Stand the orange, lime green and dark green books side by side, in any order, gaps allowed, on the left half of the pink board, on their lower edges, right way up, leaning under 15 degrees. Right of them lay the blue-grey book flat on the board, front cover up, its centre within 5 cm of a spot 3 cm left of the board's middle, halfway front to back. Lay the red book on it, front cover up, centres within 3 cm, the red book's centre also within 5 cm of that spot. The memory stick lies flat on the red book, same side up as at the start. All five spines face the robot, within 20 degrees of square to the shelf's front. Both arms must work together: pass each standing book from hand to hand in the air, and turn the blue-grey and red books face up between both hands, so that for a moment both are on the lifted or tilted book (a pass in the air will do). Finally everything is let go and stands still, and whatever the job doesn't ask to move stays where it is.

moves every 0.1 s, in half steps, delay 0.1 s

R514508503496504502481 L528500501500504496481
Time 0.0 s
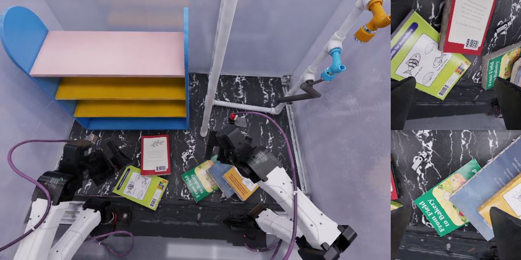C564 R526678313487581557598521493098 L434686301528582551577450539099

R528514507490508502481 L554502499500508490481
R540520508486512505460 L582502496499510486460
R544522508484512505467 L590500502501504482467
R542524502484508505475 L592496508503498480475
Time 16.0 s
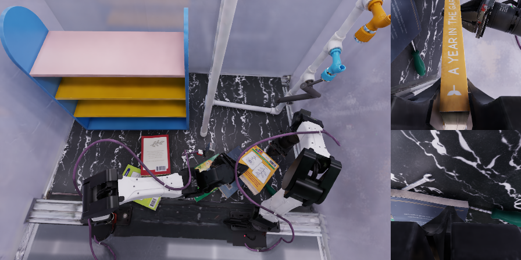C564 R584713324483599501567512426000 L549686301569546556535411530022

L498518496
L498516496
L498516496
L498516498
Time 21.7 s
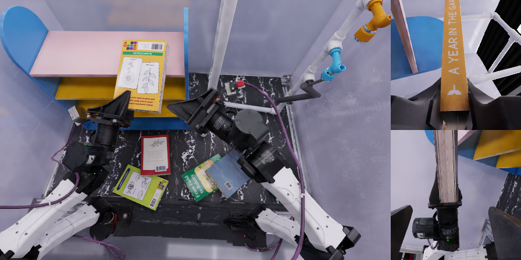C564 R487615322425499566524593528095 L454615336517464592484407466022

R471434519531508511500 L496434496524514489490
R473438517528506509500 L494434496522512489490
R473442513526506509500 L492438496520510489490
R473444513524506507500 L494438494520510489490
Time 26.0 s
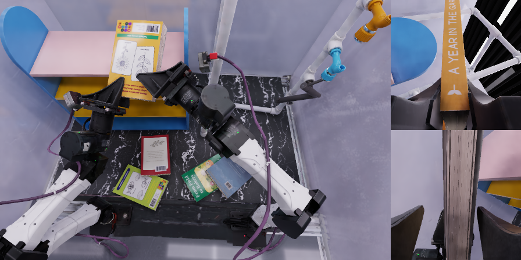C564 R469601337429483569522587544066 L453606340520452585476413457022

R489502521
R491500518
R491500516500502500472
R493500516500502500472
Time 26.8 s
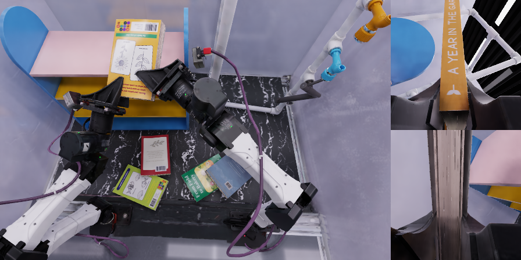C564 R465601340429484569522588543022 L452605339520451585475414457022

R502502508504502496480 L502506502
R504502508504502498480 L502506502
R504502506 L502506502
R502502506 L502506502
L502506502
L502506502
L502506502
L502506502
L502506502
R500502504 L502506502
R500504504 L504506502
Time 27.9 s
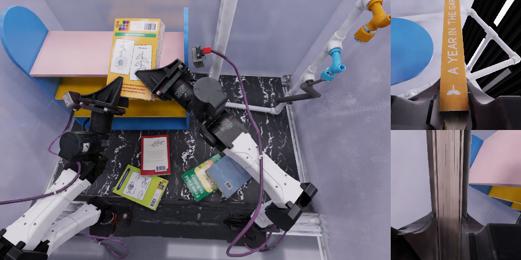C564 R465600340429483568521588543021 L452605339520451585475414456021

R500504504 L504506502
R502504504 L504506502
R502504502 L504506502
R502504502 L504506502
R502504502 L504506502
R502504502 L504506502
R502504502 L504506502
R502504502 L504506502
R502504502 L504506502
R502504502 L504506502
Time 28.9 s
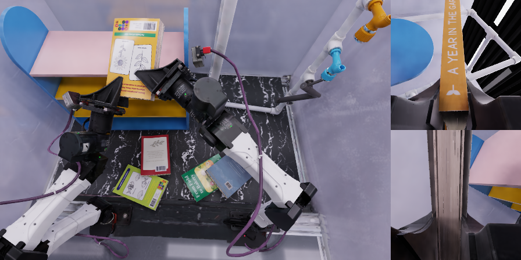C564 R465600340429483568521587544021 L452605339519451585475414456021

L504506502
L502504502
L502504500
hold
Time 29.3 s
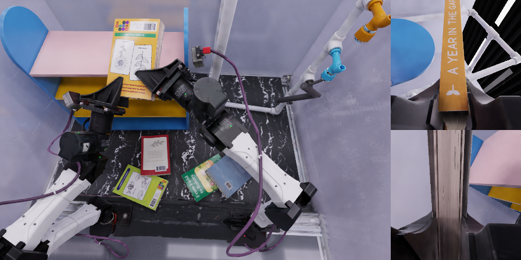C564 R465601340429483568521587544021 L452605339520451585475413456021

hold
hold
R502496500 L504504502498500502530
R504492498 L504508502498500502530
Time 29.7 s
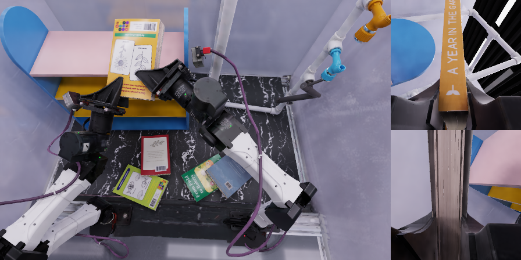C564 R465601341429483568522587544021 L452605339520452585476413457022

R508474494504502506490 L502512490498500500540
R509440484507496520490 L489510476498502490532
R507432482507494524490 L478512449499502482540
R505428478507492528490 L471520431499504480529
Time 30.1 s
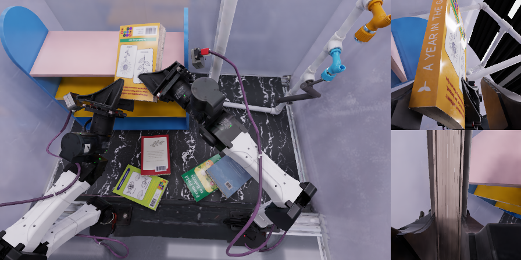C564 R466605342430489571531584544021 L453609338523454586486411456074

R503428476505492528490 L473522443497502478513
R503436470501492524490 L469526445499500480500
R504446464499490518490 L470532449501496482500
R506454458497490514490 L469542443501496486500
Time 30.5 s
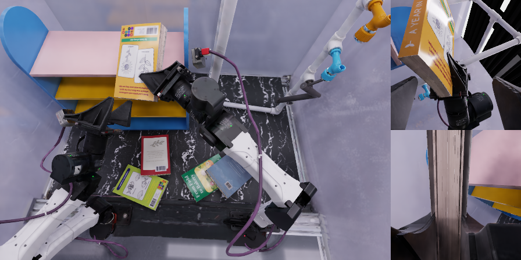C564 R466606343431491572533584543021 L451612326525450583485413453094

R523442435497490512490 L467542441512492491500
R540428410496490510490 L463530442522490497500
R540412408501490516490 L466514462520490493500
R551392393505488520490 L481514473518492499500
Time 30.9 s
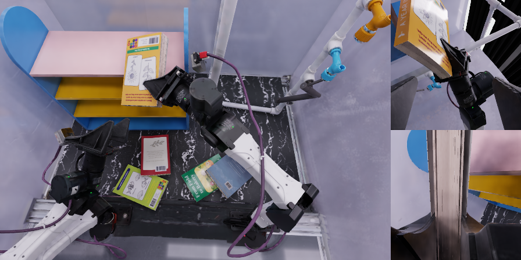C564 R469613341431503573543582537021 L448621316526446580492416446094

R536388412507488528490 L489502486512498495500
R544398410505488526490 L495514478512500501500
R534410420503488524490 L495510478512504499500
R544414410501486524490 L501520478512504507500
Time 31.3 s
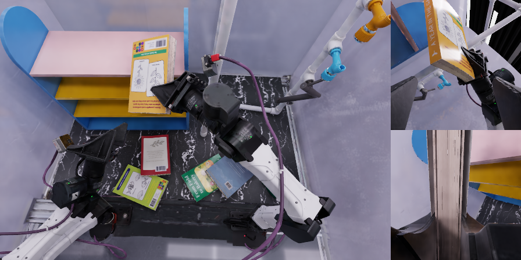C564 R475608333431504572545581539021 L448625313528442577502420439094

R553410401501486526490 L507528482511506514500
R550408404501484528490 L509524488509506512500
R555406397501482532490 L512530491507506516500
R557410397500480534490 L518536495507508520500
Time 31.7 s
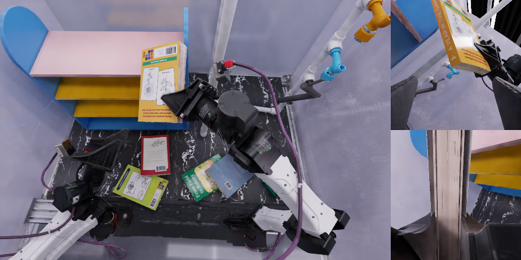C564 R483606325431507572547580538021 L450629310536441572512427433094

R544422410497480532490 L512530497503506514500
R544436410492478532490 L514532499505508518500
R542444412486476535490 L516530497507510522500
R534470418476474535490 L512528499513510527500
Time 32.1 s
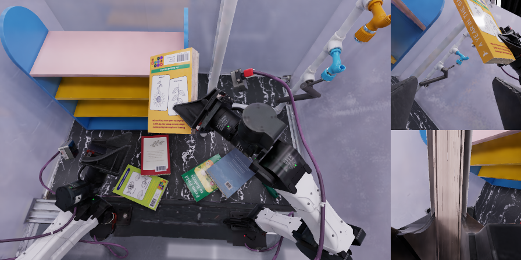C564 R491603316429506570545581539021 L452635308546442567523435428094

R526484423468472536490 L512524499515510529500
R505498436460472536490 L512514495519510529500
R490508450454472534490 L512510495523510527500
R476518463449474532490 L510506496523508527500
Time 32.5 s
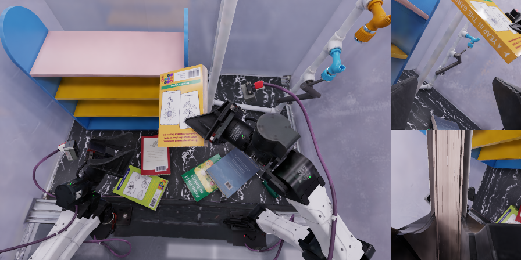C564 R497610311426514565541586529021 L454639309559446561536450421094

R471524471445476531490 L506504496525506525500
R469522477445478531490 L506506496523504525500
R465522482443480531490 L506504496525504525500
R465522486441482529490 L506508498523502525500
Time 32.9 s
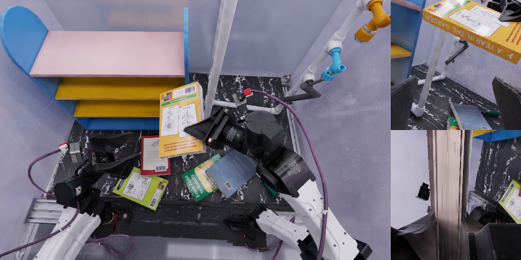C564 R496623311423528557540591509021 L455642308570451552543471414094

R465524486441484527490 L506512502521500525500
R469520485439486527490 L506514504519500525500
R471518483439488529490 L506514504517500525500
R473516483439490529490 L506518508515498525500
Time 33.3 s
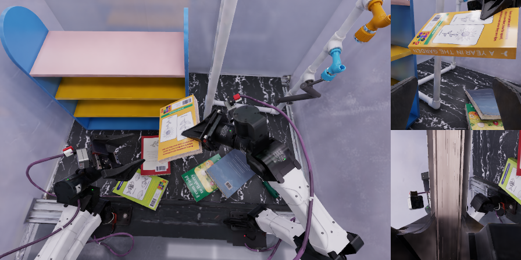C564 R494635313422541547540591486021 L457646307579457544546494411094

R473516483437492529490 L506520510513498525500
R475514481437494527490 L506520510513500525500
R477512481435494527490 L506518508513500523500
R479510481435496527490 L506516508513502523500
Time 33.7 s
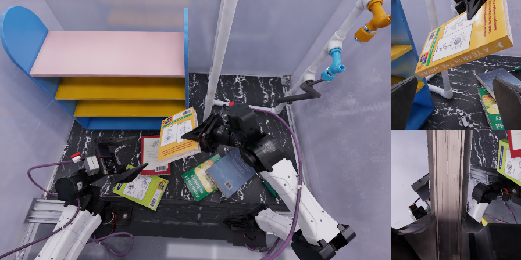C564 R493646314422551537539585464021 L459651305587467537544516411094

R481508479433496527490 L508516508511502522500
R483506479433498527490 L508514504511504522500
R483500477435498527490 L508514504509504520500
R483488475445498527490 L506508506503502512500
